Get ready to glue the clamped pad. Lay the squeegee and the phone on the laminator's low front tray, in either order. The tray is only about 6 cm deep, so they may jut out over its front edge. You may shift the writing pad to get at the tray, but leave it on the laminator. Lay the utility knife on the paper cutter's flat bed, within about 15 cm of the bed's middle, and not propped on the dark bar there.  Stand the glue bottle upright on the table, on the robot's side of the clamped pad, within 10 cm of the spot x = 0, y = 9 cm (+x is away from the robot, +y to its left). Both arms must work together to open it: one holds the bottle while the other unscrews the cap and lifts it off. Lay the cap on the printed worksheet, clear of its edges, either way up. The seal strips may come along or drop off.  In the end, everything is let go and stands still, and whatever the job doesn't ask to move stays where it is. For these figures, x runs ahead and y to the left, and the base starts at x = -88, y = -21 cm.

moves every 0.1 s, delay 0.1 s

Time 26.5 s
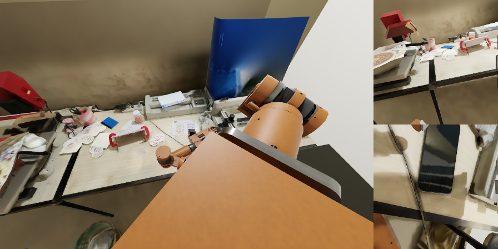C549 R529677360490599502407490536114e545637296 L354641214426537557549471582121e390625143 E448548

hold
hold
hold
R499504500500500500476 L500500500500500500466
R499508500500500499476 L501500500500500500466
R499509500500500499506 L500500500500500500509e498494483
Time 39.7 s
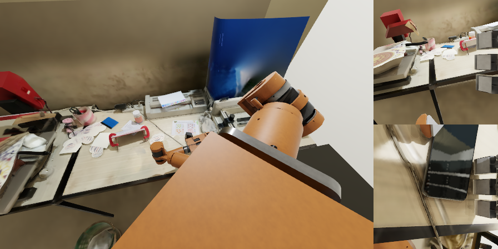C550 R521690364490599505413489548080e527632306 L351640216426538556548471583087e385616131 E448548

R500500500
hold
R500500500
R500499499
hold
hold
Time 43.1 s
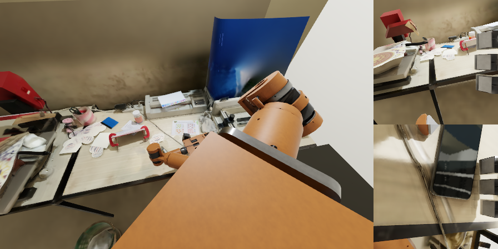C550 R518690363492600505413491548090e523630307 L351640216426538556548471583087e385616131 E448548

R500503500
R499503500
R499503500
R500500500
R500500500
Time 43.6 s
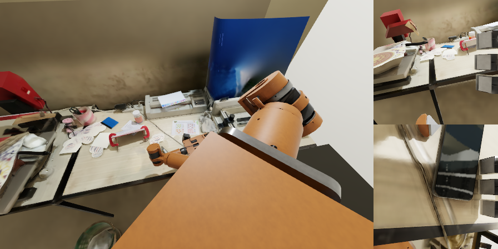C550 R518691363492600506413490548090e522630308 L351640216426538556548471583087e385616131 E448548

hold
hold
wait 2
R501500500
R502500501498500500500
R502501501497500500500
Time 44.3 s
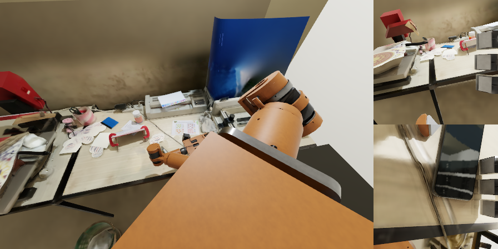C550 R518691363492600505413491548090e523630308 L351640216426538556548471583087e385616131 E448548

R503501501497500501500
R502500501
hold
hold
hold
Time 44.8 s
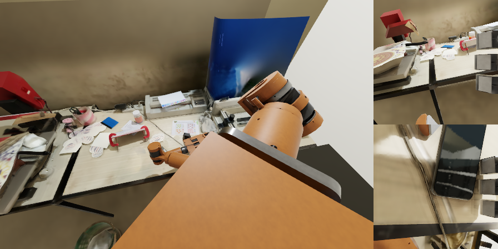C550 R518691363491600502413491548090e524630307 L351640216426538556548471583087e385616131 E448548

hold
R501501500500500500476
R501502500500500500476
R500501499
hold
hold
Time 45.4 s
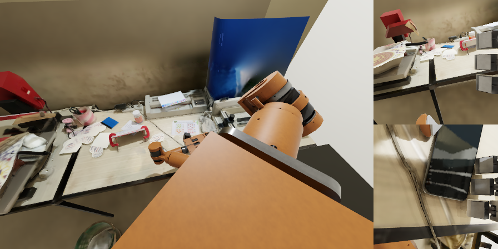C550 R519691364491600503413490548066e524631307 L351640216426538556548471583087e385616131 E448548

hold
hold
R500495500
R500490500
R500478501
R499469503501499500500
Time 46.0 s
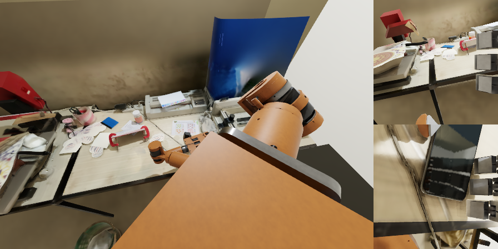C550 R519687363491600500413492549066e526631306 L351640216426538556548471583087e385616131 E448548

R492466517503493499500
R486467528503488499500
R483469536504485499500
R482471539505485498500
R489483524503491499500
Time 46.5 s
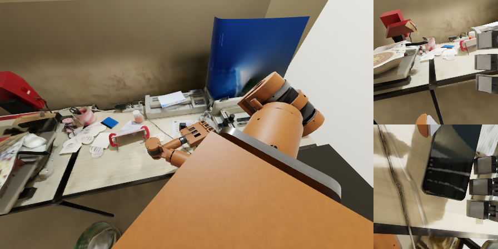C550 R512671376493600502405493530066e529632305 L351640216426538556548471583087e385616131 E448548

R497495507501497500500
hold
hold
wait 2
R499498509503498500500e503502504
R497494532508492500500e512506514
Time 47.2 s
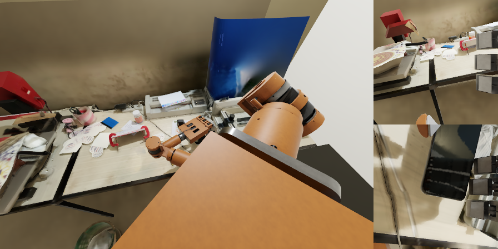C550 R511669379493600504404492526066e533634309 L351640216426538556548471583087e385616131 E448548

R493487560514484500500e525511526
R487480580519475499500e538513538
R478475586521468497500e550512546
R470476579520462494500e558507551
R464483564516459491500e565499553
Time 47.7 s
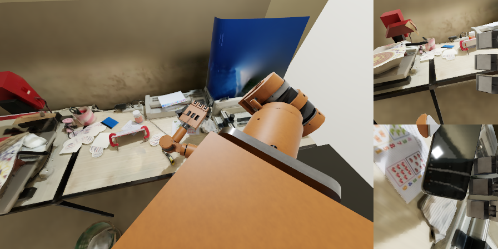C550 R501659417486594532403494475066e551637326 L351640216426538556548471583087e385616131 E448548

R464497544510458488500e567491552
R470513524504460487500e566483548
R482528507499464486500e561478541
R494535497496471486500e551476532
R503533493495479488500e538479523
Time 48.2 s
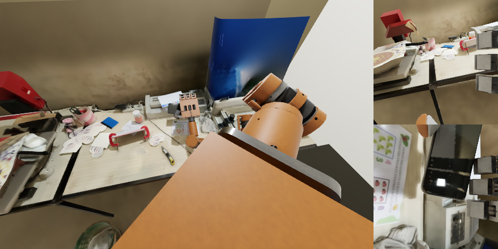C550 R487667427484595526443513419066e580632347 L351640216426538556548471583087e385616131 E448548

R505522494497488492500e523486514
R504509497499495497500e509494505
hold
hold
hold
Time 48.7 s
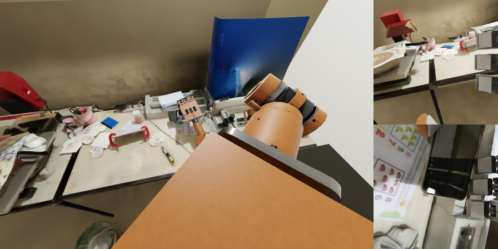C550 R488673425488597521453514413066e588627353 L351640216426538556548471583087e385616131 E448548

hold
R499500506
R498501512502501500500
R498501515
R497501514502500500500
R497500513
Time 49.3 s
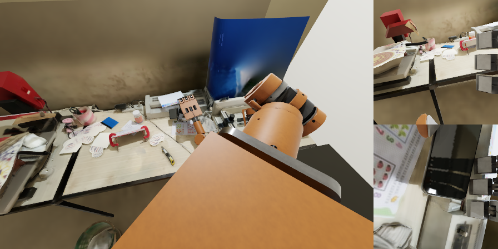C550 R488673431488596524452516414066e586627354 L351640216426538556548471583087e385616131 E448548

R498500512502500500500
R499501510
R499501509
R498500509501500501500
R498500508
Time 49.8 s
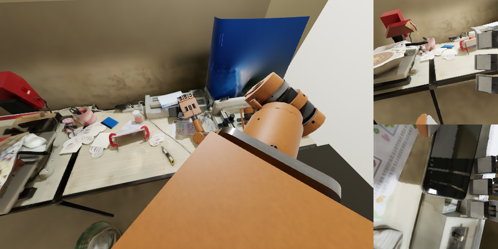C550 R487674436488596526453518414066e584627356 L351640216426538556548471583087e385616131 E448548

R499500507502500500500
R499500506
R499500506
R499500505
R499500505
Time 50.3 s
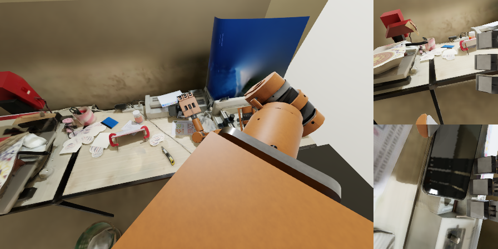C550 R487674439488595528453519414066e582627356 L351640216426538556548471583087e385616131 E448548

R500501504501501500500
R500501504
R499500503
R499500503
R499500503
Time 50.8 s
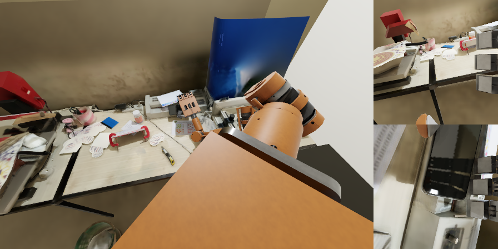C550 R487674441488595529452520415066e580628357 L351640216426538556548471583087e385616131 E448548

R500500503
R500500503
R500501503501500500500
R499500503
R499500502
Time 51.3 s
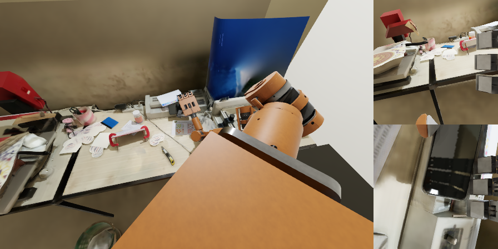C550 R487674443488595530451521415066e579628357 L351640216426538556548471583087e385616131 E448548

R500500503
R500500503
R499500503
Re498503496
Re498503496
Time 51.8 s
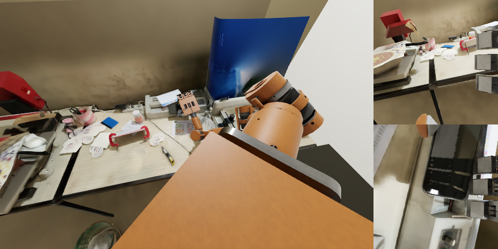C550 R486674444488595530452521415066e578628357 L351640216426538556548471583087e385616131 E448548

hold
hold
hold
R501500501501500500500
R500500502
R500501502
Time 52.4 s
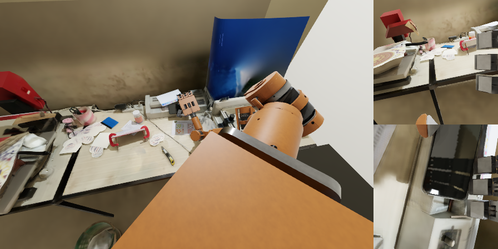C550 R487674445488595530452521415066e578628356 L351640216426538556548471583087e385616131 E448548

R500500502501499501500
R500500503
R500500502
R500500502
R500500502
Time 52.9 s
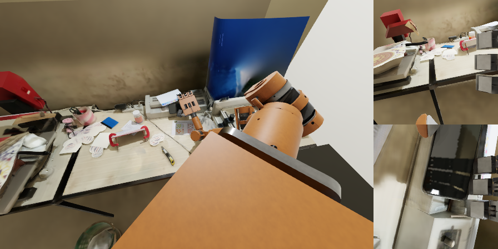C550 R486674446487594531452521415066e577628357 L351640216426538556548471583087e385616131 E448548

R499500502
R499500502
R500499502
R500500502
R500500502
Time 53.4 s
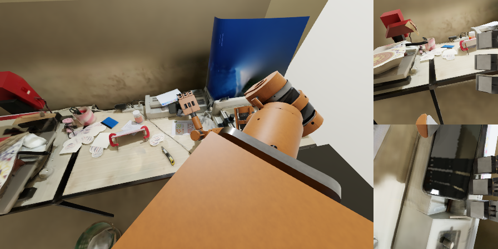C550 R486674446487594531452522415066e577628357 L351640216426538556548471583087e385616131 E448548

R500500500
R500500500
hold
hold
R500500500
R500500499
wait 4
R500500499500500500512
R500500500500500500512
hold
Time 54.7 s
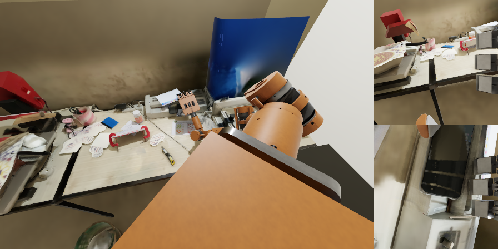C550 R486674446487594531452522415079e577628357 L351640216426538556548471583087e385616131 E448548

hold
hold
hold
hold
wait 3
R501498494
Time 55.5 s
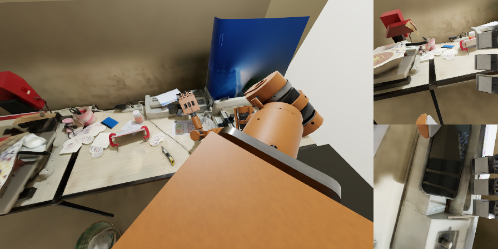C550 R486674446487594531452522415077e578628357 L351640216426538556548471583087e385616131 E448548

R502496489
R502481485
R503467483
R493463493493500501500
R482467502486501500500
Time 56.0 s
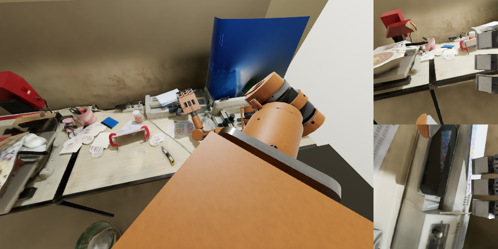C550 R486663440488595528452518414077e583626358 L351640216426538556548471583087e385616131 E448548

R475472508483501501500
R472478509482501502500
R473481510481502501500
R471480510481502502500
R470479510482501503500
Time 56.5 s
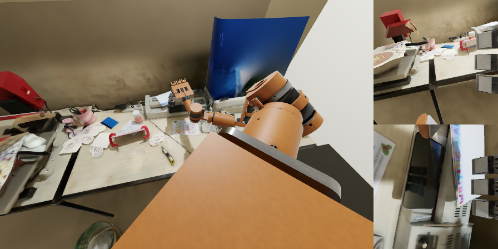C550 R473651445489599497449492415076e577622365 L351640216426538556548471583087e385616131 E448548

R471479511482501502500
R471479511481502501500
R471479510481502502500
R481486505489501502500
R493495501497500501500
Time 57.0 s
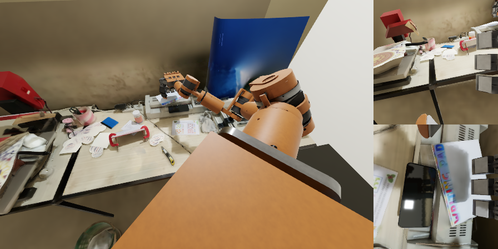C550 R460641452487594470447467422076e562617374 L351640216426538556548471583087e385616131 E448548

hold
hold
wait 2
R500506500500500500512
R501512499500500500512
R501515499
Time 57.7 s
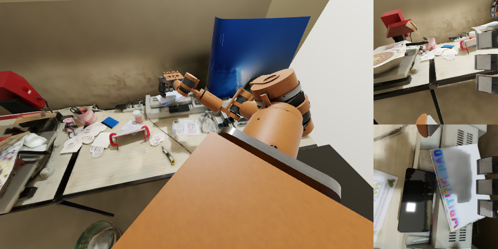C550 R460643451487594469447467422089e561617374 L351640216426538556548471583087e385616131 E448548

R501515499
R501514499
R501514499
R500509499
R500509499
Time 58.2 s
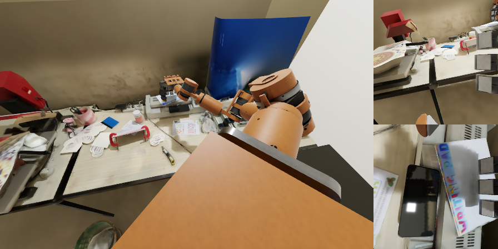C550 R461650451487594469447467422088e562619372 L351640216426538556548471583087e385616131 E448548

R500512499
R501515499
R501515500
R500509500
R500509500
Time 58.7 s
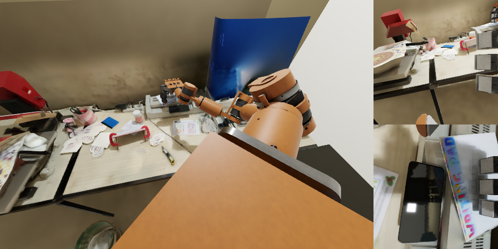C550 R461657450487594469447467422088e562620371 L351640216426538556548471583087e385616131 E448548

R500512500
R500511499
R500506499
R500502500
R506501500
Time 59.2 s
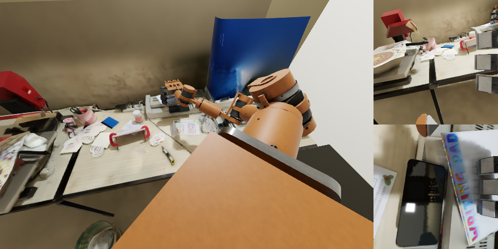C550 R460659451487595470447468421088e563621370 L351640216426538556548471583087e385616131 E448548

R512501500
R513502500
R513502500
R515502501
R514502501
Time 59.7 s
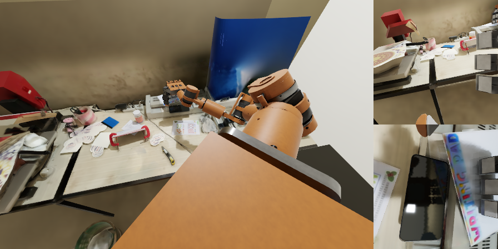C550 R465659450486594469448467421088e568620370 L351640216426538556548471583087e385616131 E448548

R514502501
R515502500
R514501500
R514502500
R515502501
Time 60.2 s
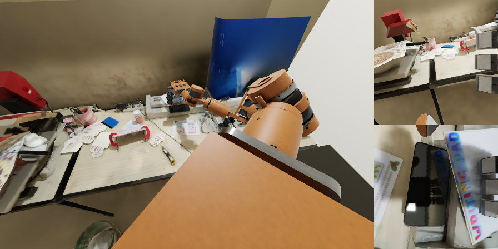C550 R472659450486594469448467421088e574619370 L351640216426538556548471583087e385616131 E448548

R514501501
R508501500
R503501500
R502490500
R501479500
